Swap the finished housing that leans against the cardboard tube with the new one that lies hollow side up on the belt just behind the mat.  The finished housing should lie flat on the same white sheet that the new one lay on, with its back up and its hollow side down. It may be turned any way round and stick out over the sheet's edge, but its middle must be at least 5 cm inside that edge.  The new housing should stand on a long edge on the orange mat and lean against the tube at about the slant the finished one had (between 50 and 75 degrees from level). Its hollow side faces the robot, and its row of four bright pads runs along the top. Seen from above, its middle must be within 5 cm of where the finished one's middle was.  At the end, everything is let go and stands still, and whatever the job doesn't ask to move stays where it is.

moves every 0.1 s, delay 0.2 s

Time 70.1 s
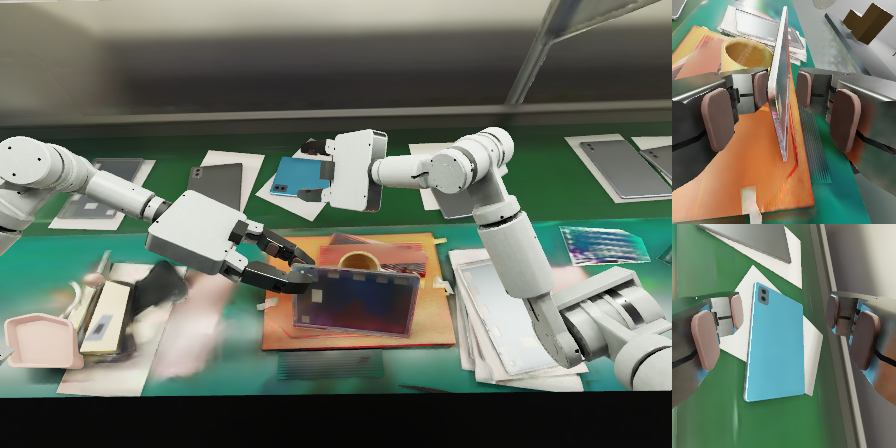C554 R483651399444558559512435575101e595632289 L489645321588543480495465406039e347615279 E500554

hold
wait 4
L498499500500500500518
L497498500500500500518
L489489502500500500525
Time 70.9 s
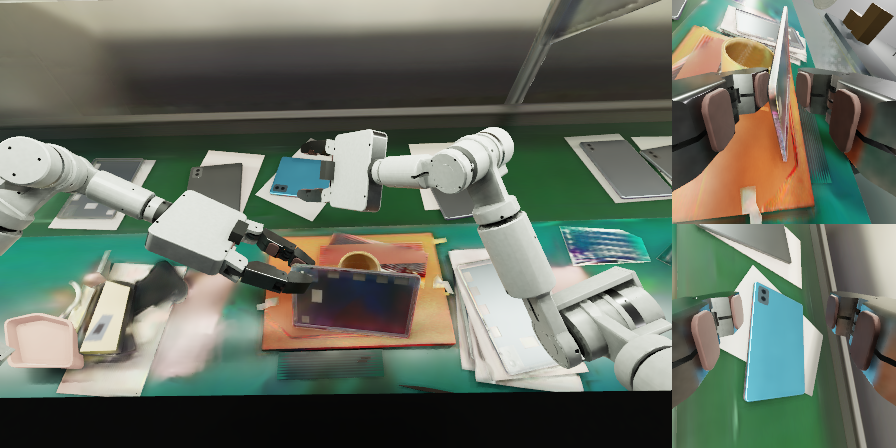C554 R483651399444558559512435575101e595632289 L489645321588543480495465406045e346614279 E500554

L481482503500500500520e483481501
L474471505501500500526e479474501
L469462505500500500520
L473454506500500500512
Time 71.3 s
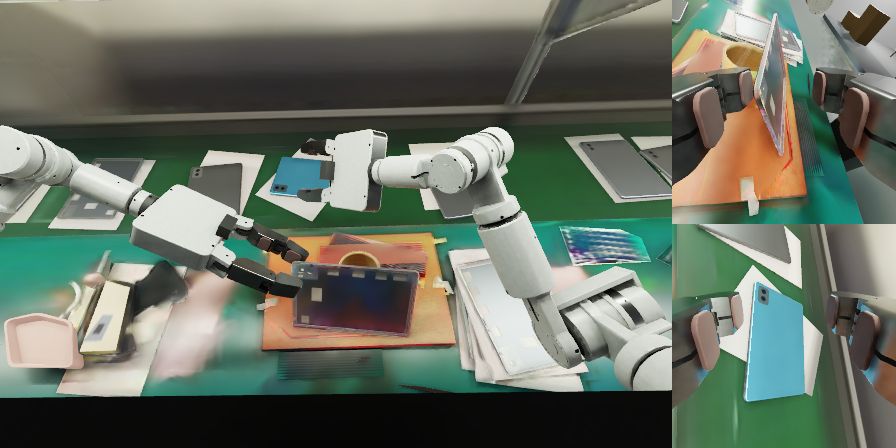C554 R483651399444558559512435575101e595632289 L483639321588543479495465407082e342610279 E500554

L478449503501500500506
L484451504
L488454504
L494474503e494482505
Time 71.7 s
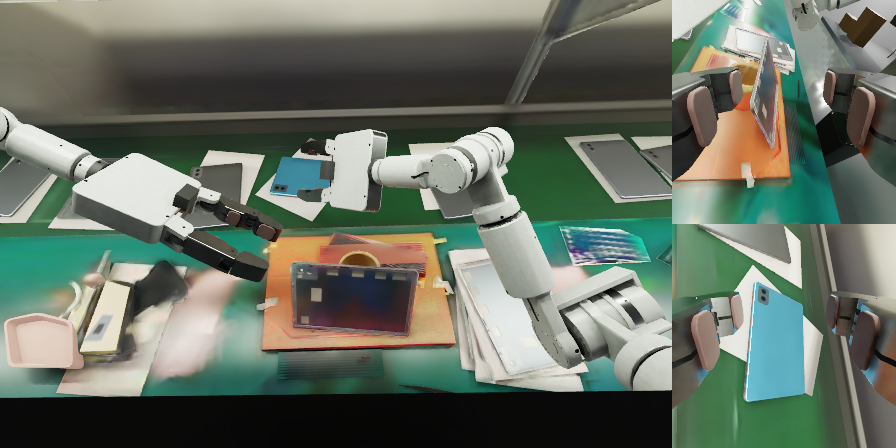C554 R483651399444558559512435575101e595632289 L472620322588542479495465407101e336599280 E500554

L499494502e496491501
hold
hold
hold
